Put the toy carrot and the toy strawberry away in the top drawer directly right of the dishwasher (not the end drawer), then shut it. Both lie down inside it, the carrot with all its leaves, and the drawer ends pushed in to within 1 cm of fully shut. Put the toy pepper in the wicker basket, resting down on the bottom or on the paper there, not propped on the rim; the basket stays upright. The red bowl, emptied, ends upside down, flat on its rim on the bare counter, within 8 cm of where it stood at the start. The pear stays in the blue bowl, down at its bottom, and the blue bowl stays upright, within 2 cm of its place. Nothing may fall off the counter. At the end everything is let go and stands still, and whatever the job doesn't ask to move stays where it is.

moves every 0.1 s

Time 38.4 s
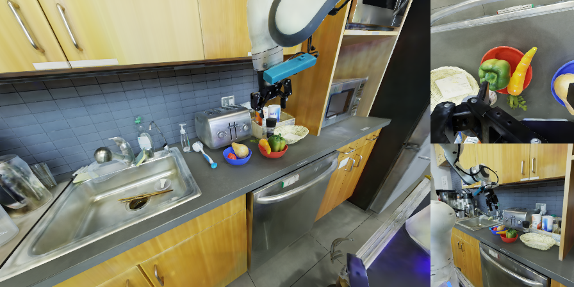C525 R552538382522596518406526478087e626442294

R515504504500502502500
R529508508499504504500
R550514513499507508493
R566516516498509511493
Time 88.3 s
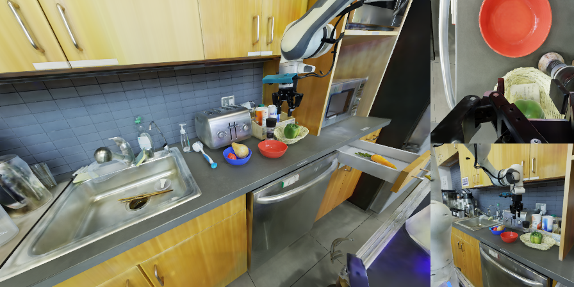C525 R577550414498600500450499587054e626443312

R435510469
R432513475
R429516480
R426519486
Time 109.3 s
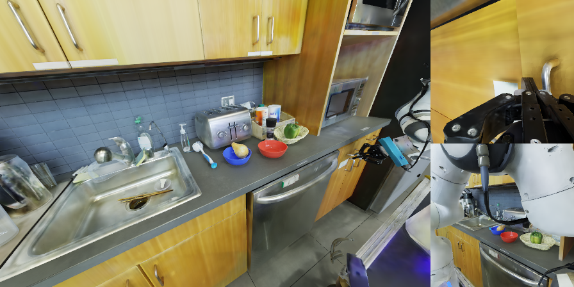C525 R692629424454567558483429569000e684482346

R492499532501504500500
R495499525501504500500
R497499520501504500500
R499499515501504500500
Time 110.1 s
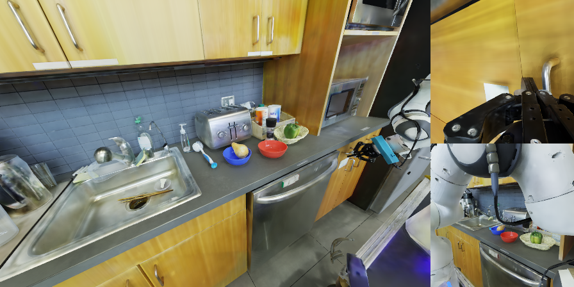C525 R690629429455567559485429569000e683483348

R501498508
R502498506
R503497503
R502497503
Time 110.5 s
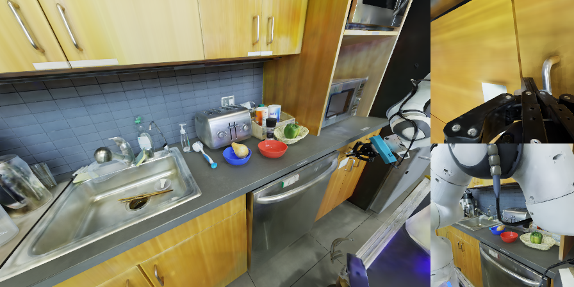C525 R690629430456567559485429569000e683483349

R502497502
R501497502
R501497502
R505492489
R509487477
R508474466497498497500
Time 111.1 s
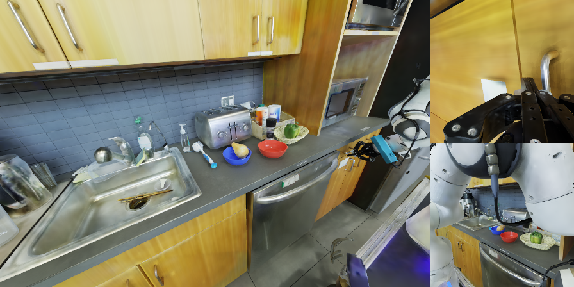C525 R693628430457567561486429569000e683482347

R504463455493495493500
R492452453487491489500
R483446453481489485500
R477443456477488482500
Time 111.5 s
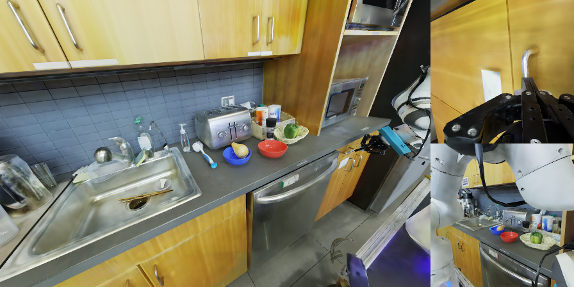C525 R694616425460575553476436573000e676471343

R473442458475487481500
R472445458475488480500
R474448457476489480500
R473455456477490480500
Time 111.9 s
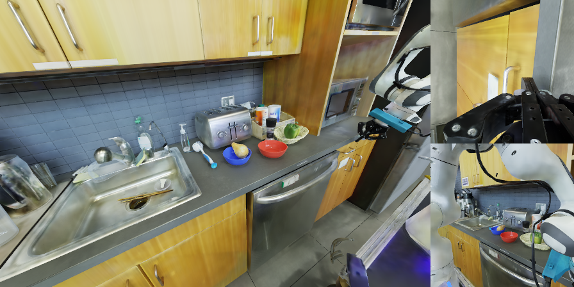C525 R687599422470590531457459580000e658456338

R472460457477490480500
R461464458482491484514
R449465460487492488500
R437472460491493492506
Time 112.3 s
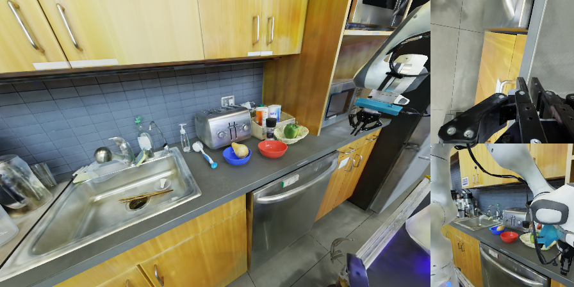C525 R674586419482597515444478580013e645448329

R431478459493493493500
R427485460494493494500
R425489462494493494500
R426491464494493494509
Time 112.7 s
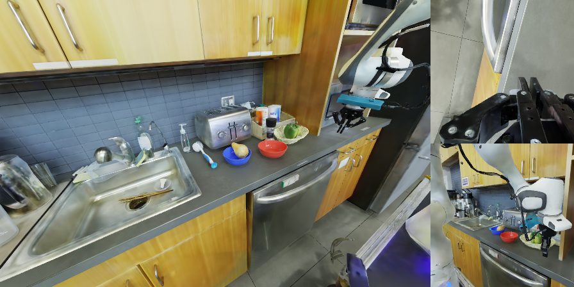C525 R650580415486598510439483577009e636444318

R427492466495493493509
R429492467495493493511
R431493468495494493500
R433493469494494493508
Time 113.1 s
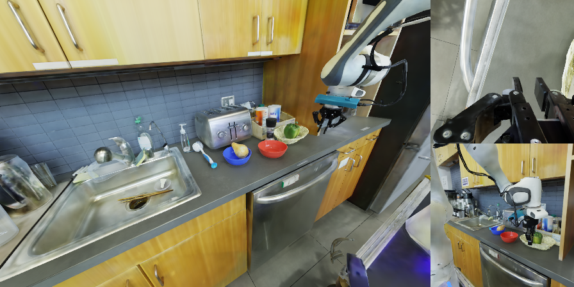C525 R624576412489599508433487573022e630443312

R435493470495494493500
R437493473495493493508
R438493476495493492500
R438494482495493492507
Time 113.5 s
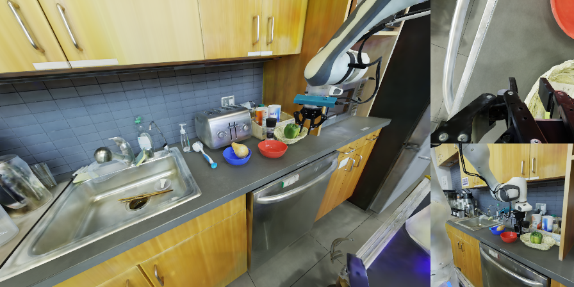C525 R600572407493600505428491569030e626442308

R437496488495494492500
R437499495494493491505
R437503500492492490500
R436508508489491487500
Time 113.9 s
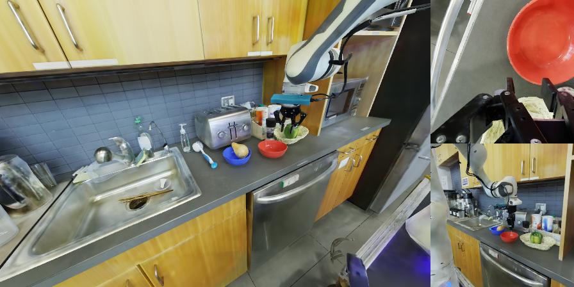C525 R577568405499600502423498564036e623443312

R436512514487490485500
R437516521487490484500
R439519526487490484500
R450522527488492486500
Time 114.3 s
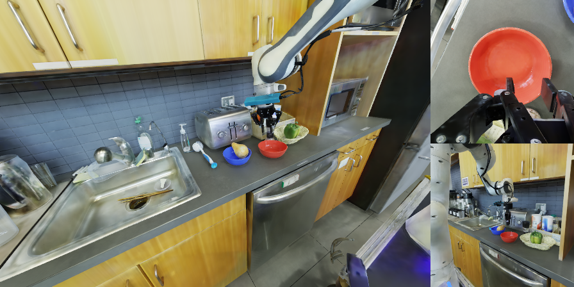C525 R555567409512599494417513554036e618449330

R460522527490493487500
R481520521493496489500
R496517515495497491500
R508514510497498492500
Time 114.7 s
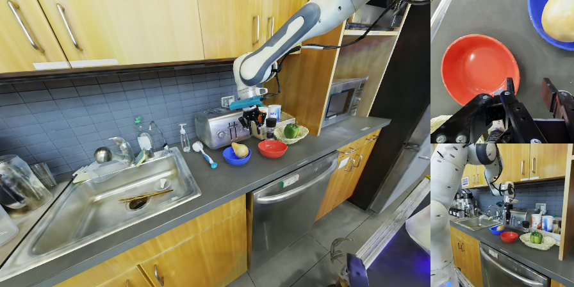C525 R544570413516598487416521550036e613458344

R514510507499499493500
R516508504500499493500
R517508502500498493500
R513508501500499494500
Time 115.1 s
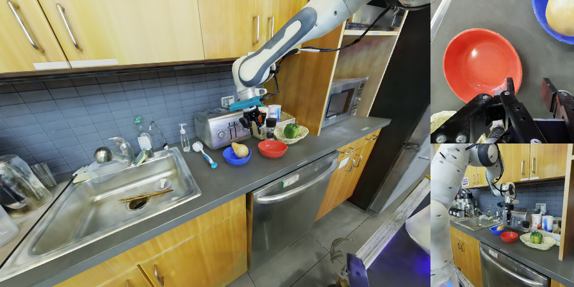C525 R546571414520597487416524549036e612460346

R508506500500499496500
R504504500
R502501500
hold
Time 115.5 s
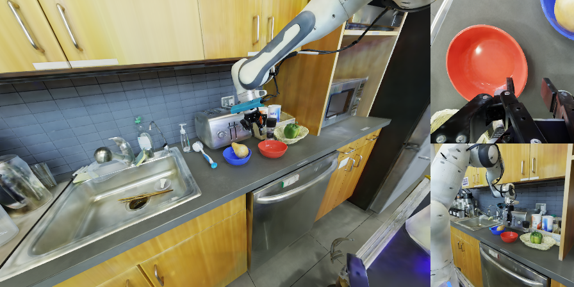C525 R548573414523596487417527548036e612460346

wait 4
R502512500
R503524500
R505535500
R505542499
R504540498
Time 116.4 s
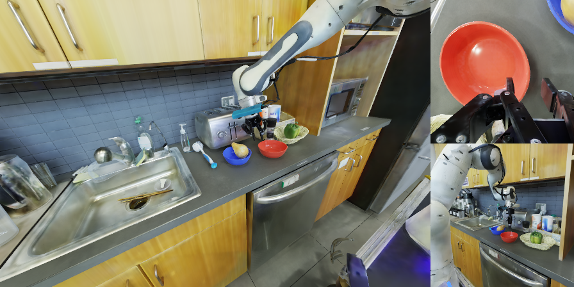C525 R549580415524596486417528548036e611463349

R504535497
R502527497
R502520497
R501512497
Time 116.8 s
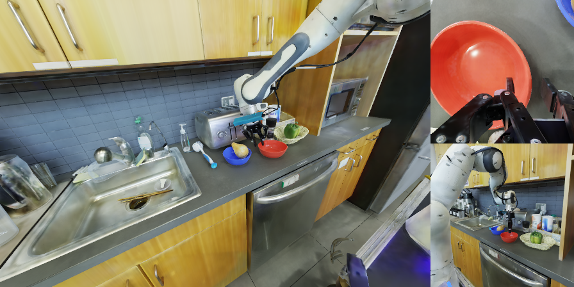C525 R551588414524596485417528548036e611465352

R500507498
R499505498
R499504499
R499504499
R500504499
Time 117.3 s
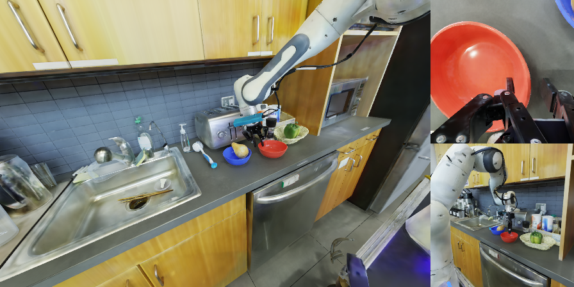C525 R550589414523596486417528548036e611465352

R501503498502500502464
R501501498501500501464
R502499498501500500467
R502496499501500500476
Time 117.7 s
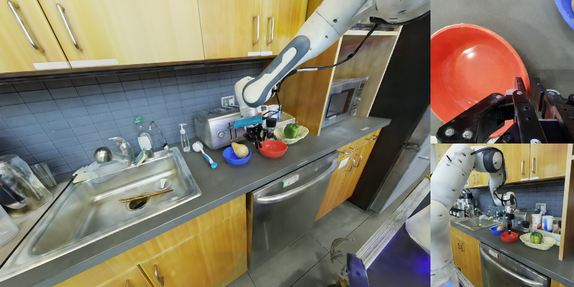C525 R550590414522597486417526548011e611465352

R502496500501500500485
R502496500500500500494
R501498500
hold
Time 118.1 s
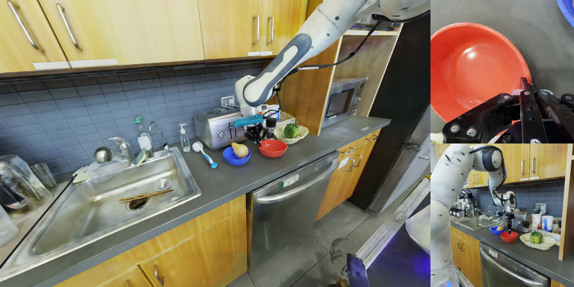C525 R550589414523597487417526549003e611464351

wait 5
R500494500501500503497
R499488500503500507497
R498477500507500513497
R498467497509499518497
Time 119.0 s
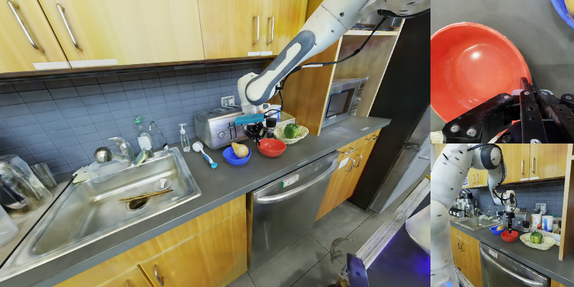C525 R549587416516598492416518551003e613461348

R500461494511498521497
R502459492512497522498
R504463491513497523498
R505467490514496523498
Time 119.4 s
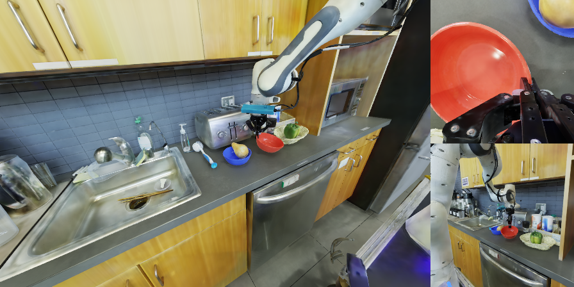C525 R547576416492600503414491551003e619452336

R506472491514496522498
R507476492515496522498
R507478493515496521498
R508480494515496521498
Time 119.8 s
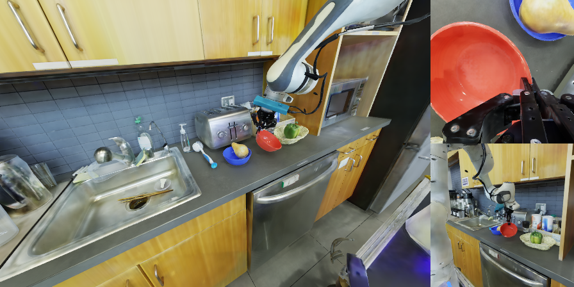C525 R547569414467593514419464546003e621446324

R507483495513496517498
R506485497512497514498
R504484498513496516498
R502484499514496518498
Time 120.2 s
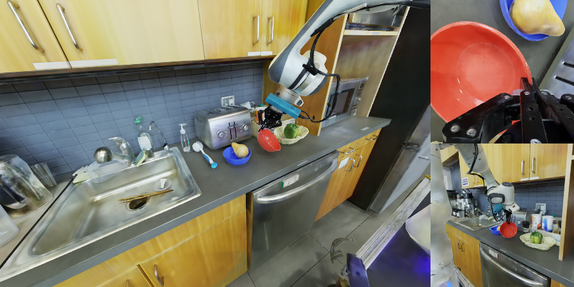C525 R550566413451584523427446541003e620444316

R501484499514495521498
R501484498515495523498
R500483499515494525498
R502482501515495525498
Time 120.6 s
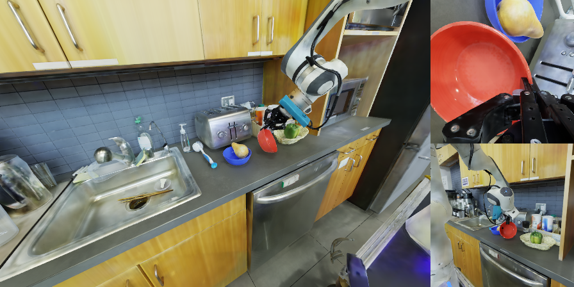C525 R551564411433568530440426531003e621444313

R502481501515495525498
R503481500514496525498
R503481500514496525498
R504483499514497526498
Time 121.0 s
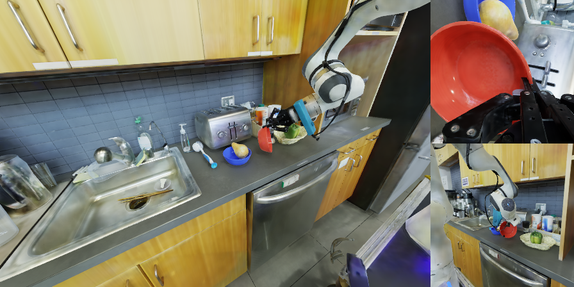C525 R553560410417545534459411520003e623443313

R505485500514497526498
R506490501513498526498
R507495503513498527498
R507501504512499527498
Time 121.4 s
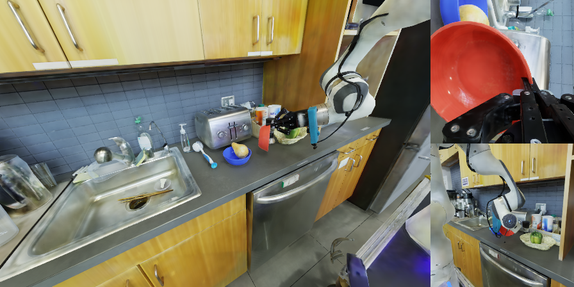C525 R555557407408520535482402508003e628445320

R508507505512500528498
R507511506510500525498
R506513506509499522498
R503510509507499516498
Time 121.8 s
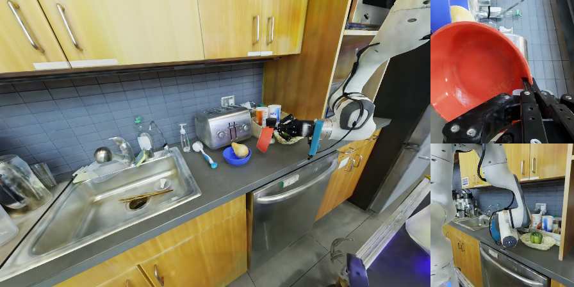C525 R559560405407497535503400501003e637451337

R500508511507499513498
R499506511506499511498
R498503509506499508498
R499504508505499507498
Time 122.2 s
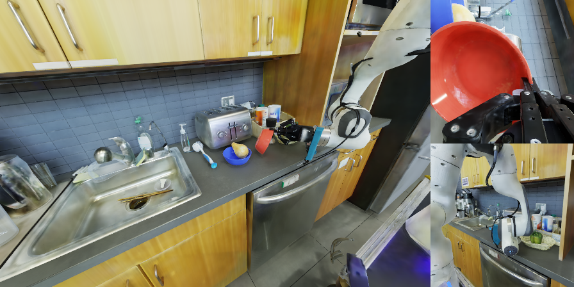C525 R559563406407489535511401499003e642457346

R500504508505499506498
R501505507504499506498
R501504507504500505498
R501502507504500504498
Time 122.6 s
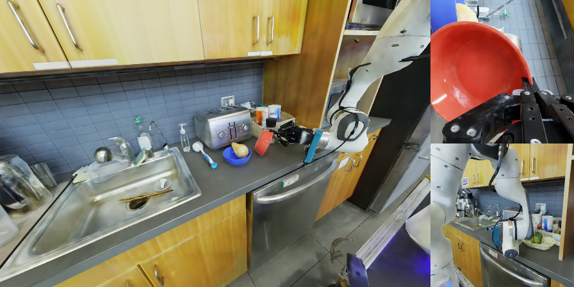C525 R559565406407486535514401498003e643461350

R500500507504500504498
R500499506504499503498
R500499506503499503498
R500499506503499503498
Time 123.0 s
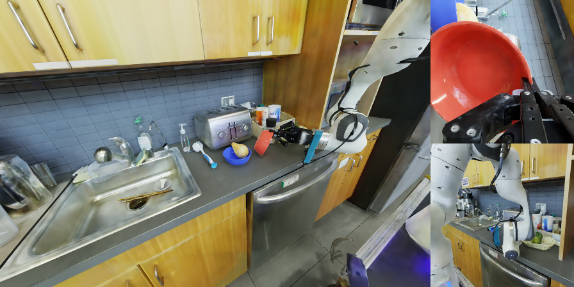C525 R559565407407485534515401497003e644462351

R500499506503500503498
R500499504
R500500502
hold
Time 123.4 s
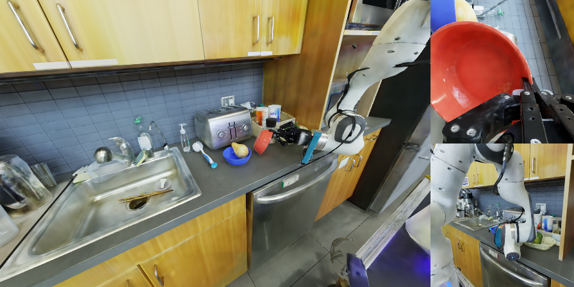C525 R559565408408482534517402494003e645464353

hold
R500498499
R500498499
R500498499
R500498499
R500498499
R500498499
R500498499
R500498499
R500498499
hold
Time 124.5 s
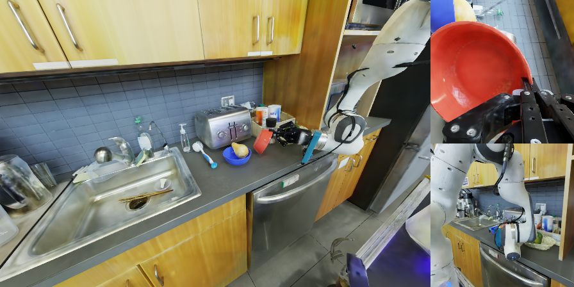C525 R559564408408482534517402494003e646464353

hold
R500500498
R499501498
R499501498
